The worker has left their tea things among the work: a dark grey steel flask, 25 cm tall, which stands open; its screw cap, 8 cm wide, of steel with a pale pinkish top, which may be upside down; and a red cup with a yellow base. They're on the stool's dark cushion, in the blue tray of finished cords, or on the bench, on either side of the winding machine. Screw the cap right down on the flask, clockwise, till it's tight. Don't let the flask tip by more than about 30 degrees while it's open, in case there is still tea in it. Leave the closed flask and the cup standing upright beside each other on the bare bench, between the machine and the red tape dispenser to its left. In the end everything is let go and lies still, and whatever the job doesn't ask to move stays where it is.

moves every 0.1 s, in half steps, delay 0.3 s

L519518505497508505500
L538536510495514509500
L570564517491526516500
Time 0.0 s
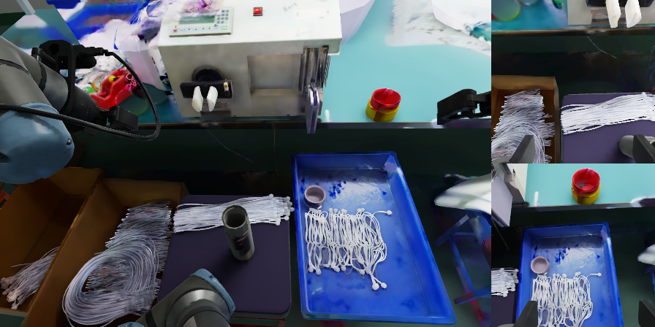C552 R588596339502587549600503491087 L424600349506588546600498491088

L587580520489532518500
L602592525488538522500
L602594525488538522500
L604596525486538525500
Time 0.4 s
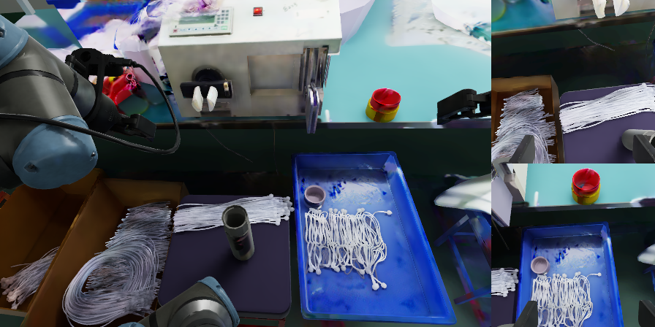C552 R588596339502587549600503491087 L434609351504591541597506477088

L604596525486538523500
L604596525486538523500
L604596525486538523500
L604596525486538525500
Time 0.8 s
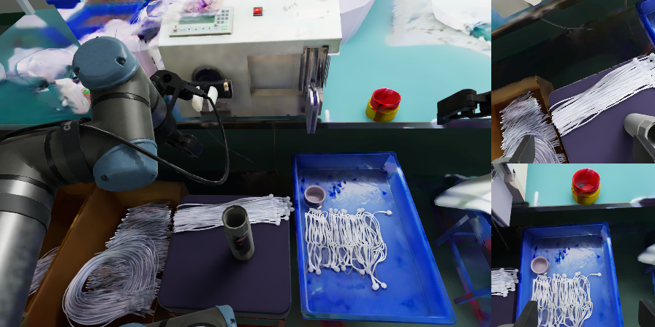C552 R588596339502587549600503491087 L453627356499595533587517453088

L604596525488538524500
L604594527488540522500
L604594527488540522500
L604594527486540523500
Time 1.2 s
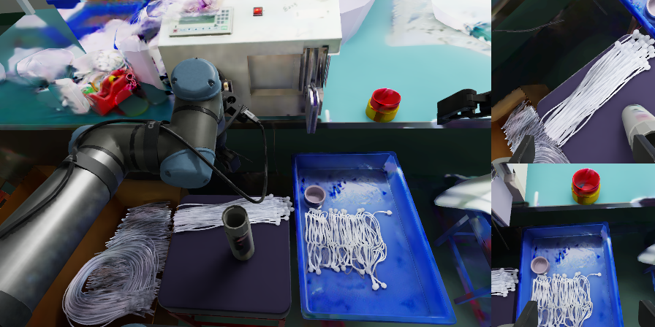C552 R588596339502587549600503491087 L472645361491596525570524432088

L602594527488538524500
L602594527486538525500
L604594527488538524500
L604594527486538523500
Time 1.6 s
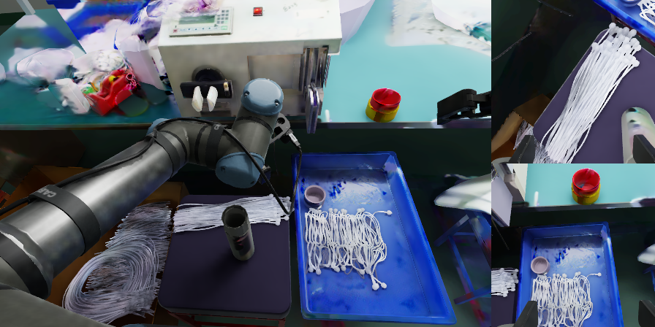C552 R588596339502587549600503491087 L491662365483596520546526415088

L604594525488538522500
L604594525486538523500
L604596525486540525500
L604596525486540525500
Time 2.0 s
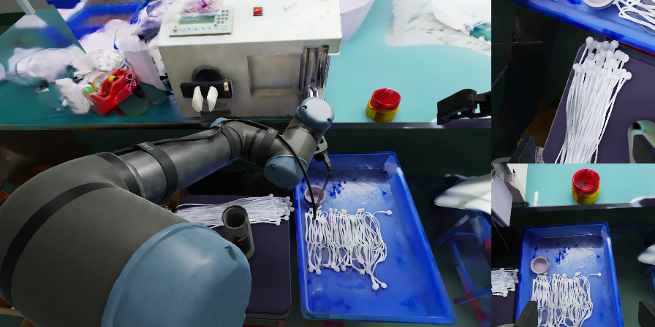C552 R588596339502587549600503491087 L510680370473595517520523405088

L602596525486540525500
L604596525486538523500
L602596525486538523500
L599592524488536522500
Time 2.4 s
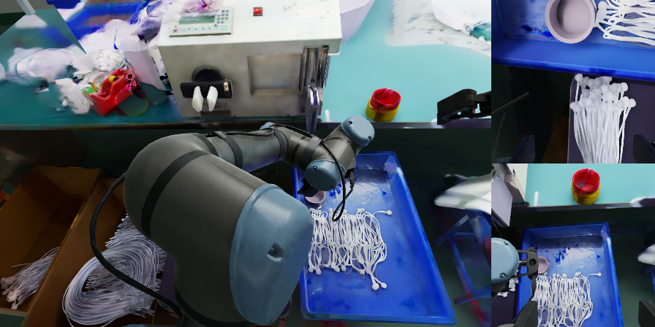C552 R588596339502587549600503491087 L529697375463591517492516402088

L593588523488536522500
L572568516491528518500
L551550512494520511500
L523524504497508505500
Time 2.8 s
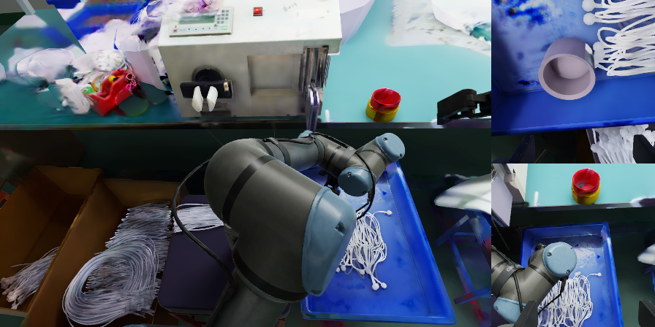C552 R588596339502587549600503491087 L547714380454587520468505405088

L511512502
hold
hold
hold
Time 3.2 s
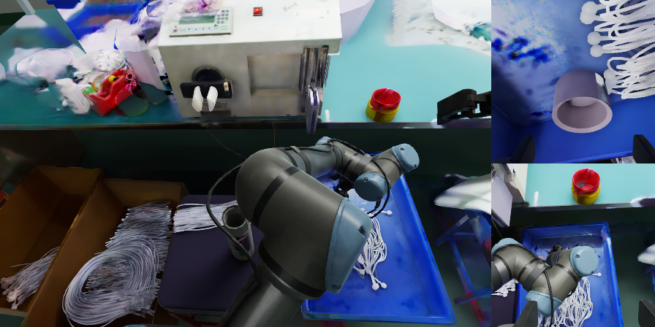C552 R588596339502587549600503491087 L554720382452585521460500408088

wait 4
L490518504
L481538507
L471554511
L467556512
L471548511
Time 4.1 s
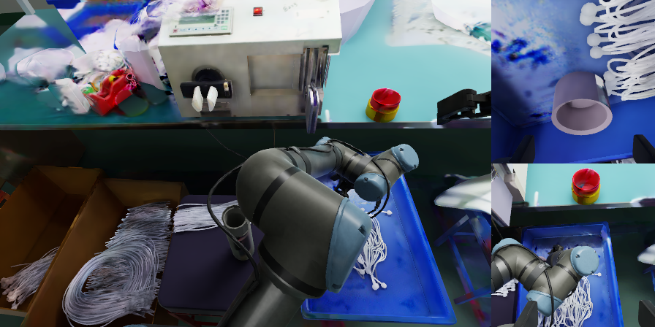C552 R588596339502587549600503491087 L553723382452585521460500408088

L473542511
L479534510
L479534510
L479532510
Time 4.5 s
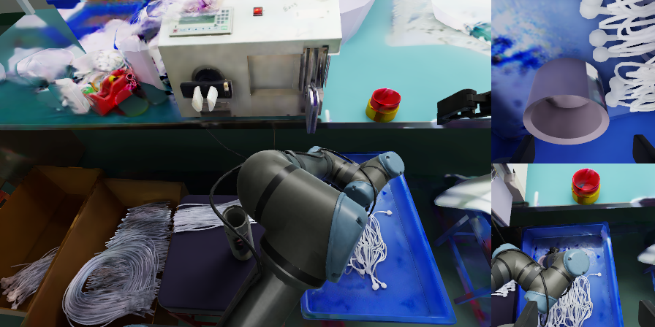C552 R588596339502587549600503491087 L548732384452585521460500408088

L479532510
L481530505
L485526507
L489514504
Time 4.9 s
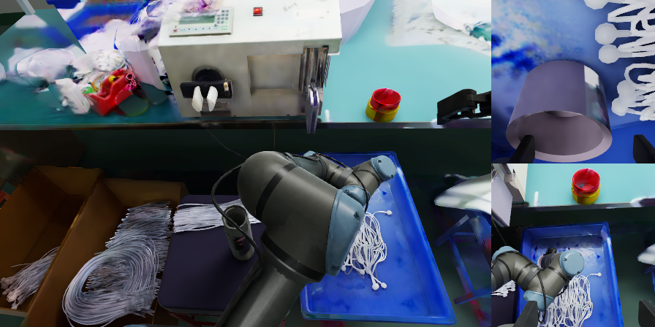C552 R588596339502587549600503491087 L544738386452585521460500408088

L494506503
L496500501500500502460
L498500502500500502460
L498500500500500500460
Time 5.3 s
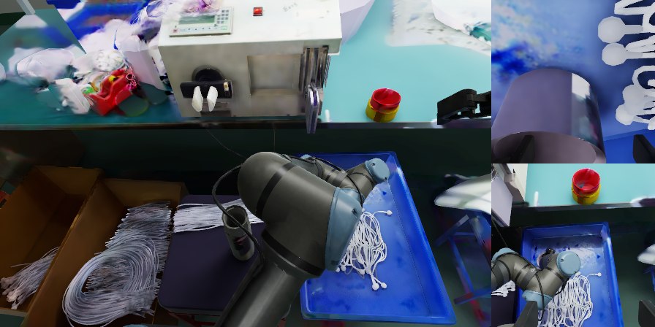C552 R588596339502587549600503491087 L543741386452585521460500408088

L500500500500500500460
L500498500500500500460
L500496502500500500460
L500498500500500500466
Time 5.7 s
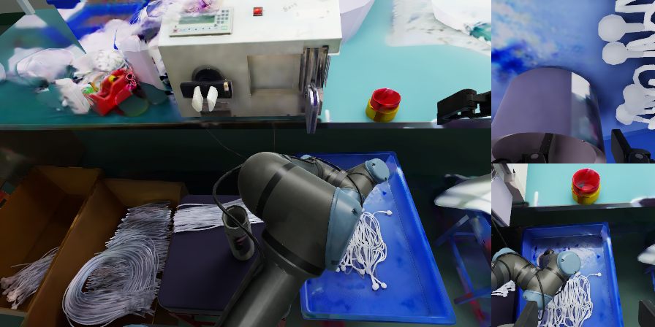C552 R588596339502587549600503491087 L542742386451585521460499408047

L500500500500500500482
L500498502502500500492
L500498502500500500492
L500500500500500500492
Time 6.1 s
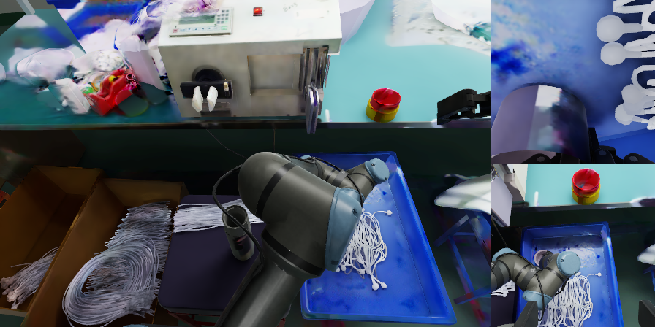C552 R588596339502587549600503491087 L542741386451585521460499408009

hold
hold
hold
hold
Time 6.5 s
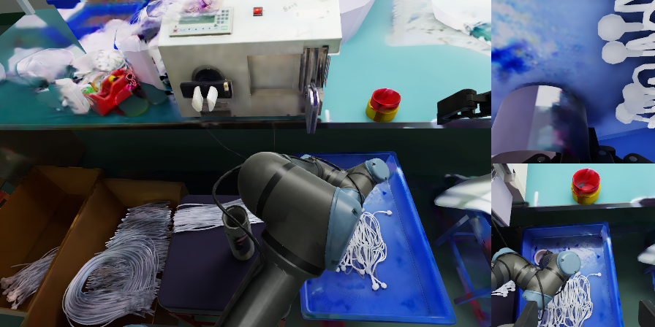C552 R588596339502587549600503491087 L542741386451585521460500408009

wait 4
L503472495
L507444493
L510402466497500492492
L513382443494500487492
L506390402489502473492
L500412380486502468492
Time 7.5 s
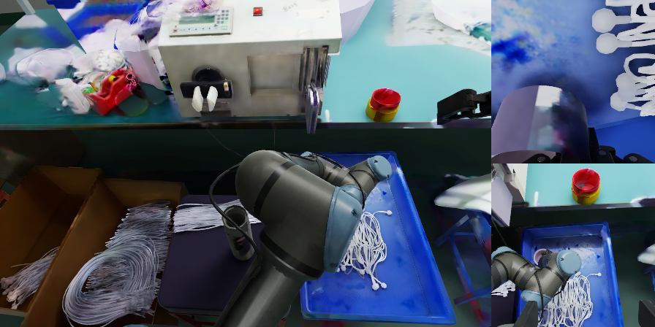C552 R588596339502587549600503491087 L543733385452585520460499408009

R483516505498500513500 L489426374480502453492
R465530508498500525500 L485422385475502447492
R438556515496500545500 L475412413471502436492
R422570519493500556500 L474402433468502432492
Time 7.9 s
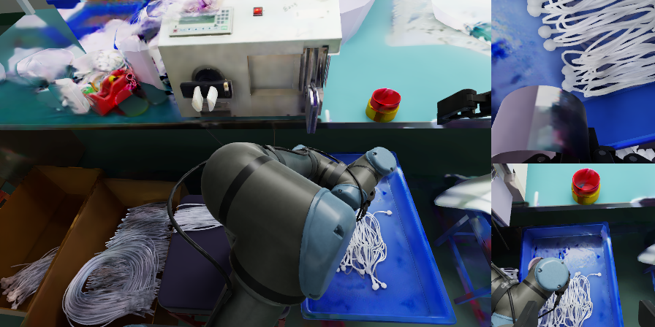C552 R587596339501587549599504491087 L543715364470595513459499409009

R410580521491500564500 L471394462468502428492
R406580522493500566500 L473390472468502428492
R406582522493500566500 L471388485468502428492
R406582522493500566500 L470386489466502429492
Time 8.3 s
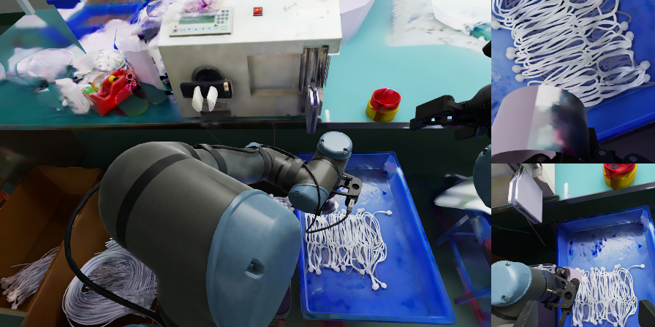C552 R574608342472584546593536490087 L538699350512599493457498410009

R408580522491500566500 L469386497466502429492
R410578521491500566500 L467386499468502428492
R420572520492500560500 L468386501468502430492
R428566516493500554500 L468384503468502430492
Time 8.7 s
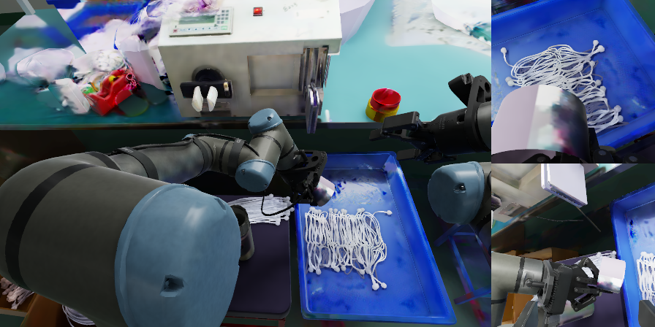C552 R556623346439566543569571488087 L533678348554579472455498411009

R445550511495500539500 L470392505471502436492
R457540509495500531500 L471402507474500440492
R479518506498500514500 L477426506480500455492
R490510502497500507500 L483442505484500464492
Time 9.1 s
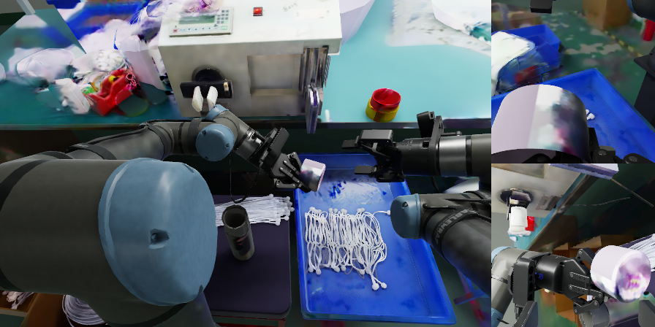C552 R542635350419542540540590485087 L527658347581541458454500411009

L492472501491500483492
L496488503497500492492
hold
hold
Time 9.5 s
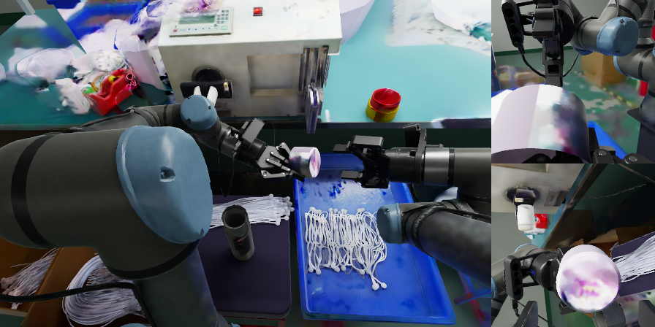C552 R540637350416538540534593483087 L523646348588515454453501412009

hold
R481508509
R460516517
R449520523
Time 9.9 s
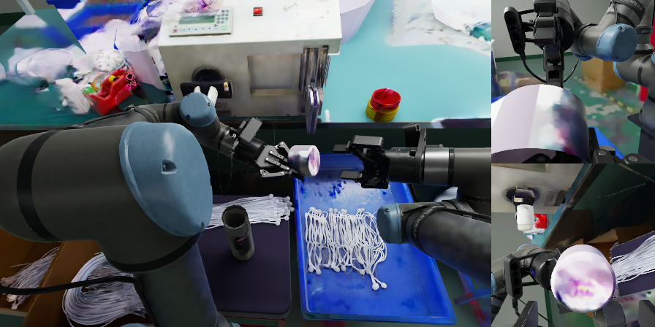C552 R540637350416538540534593483087 L523646348588515454453501412009

R451520523
R459518521
R463518519
R466516516
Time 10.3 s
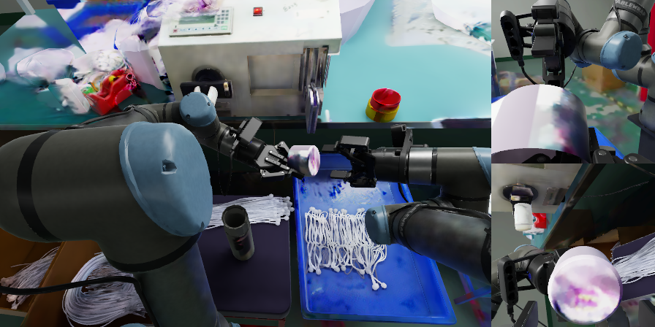C552 R532640354416538540534593483087 L523646348588515454453501412009

R466516516
R468514516
R472514515
R483508509
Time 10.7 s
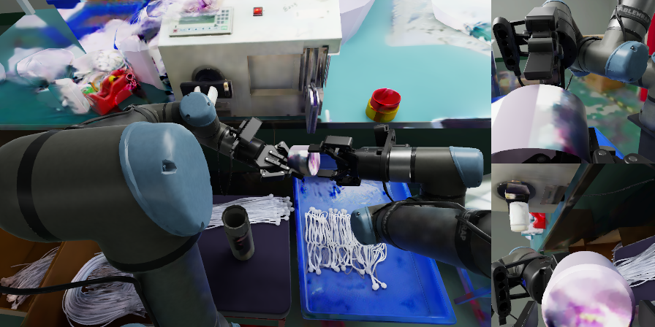C552 R525643357416538540534593483087 L523646348588515454453501412009

R492504503
R500500500500500500460
R500500500500500500460
R500500500502500500460
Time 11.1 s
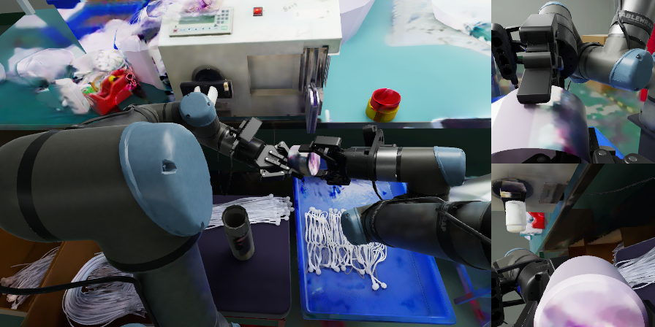C552 R521645359416538540534593483087 L523646348588515454453501412009

R500500500502500500460
R500500500500500500460
R500500500500500500460
hold
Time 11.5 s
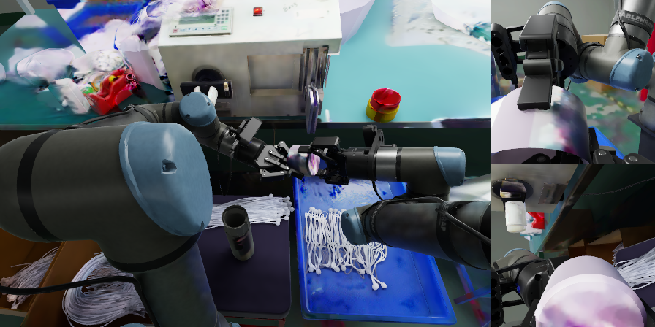C552 R521645359416537540534593484079 L523646348588515454453501411009

hold
hold
hold
hold
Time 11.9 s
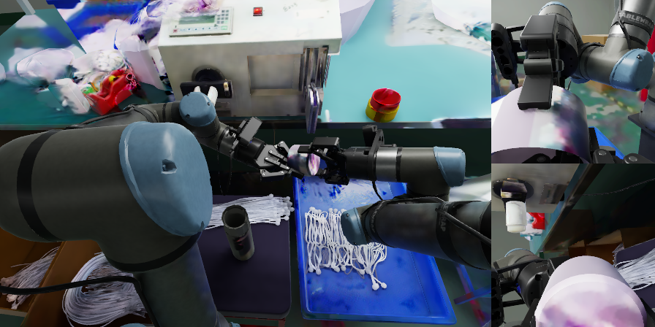C552 R522645359416538540534593484079 L523646348588515454454501411009

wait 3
L500500498500500500526
L500500498500500500526
L502500498500500500526
L500500500500500500514
hold
hold
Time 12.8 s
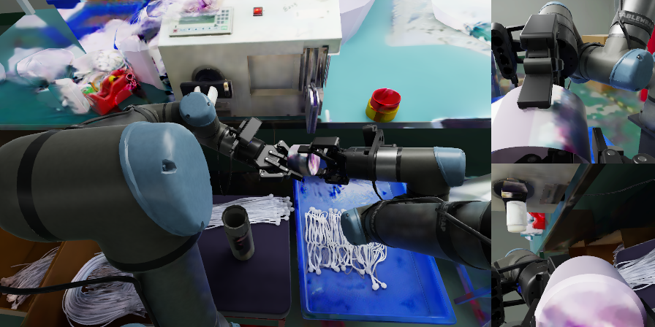C552 R521645359416537540534593484079 L523646348588515454454501411033

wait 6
L477496510
L455492520
L413484535
L389482539500496502500
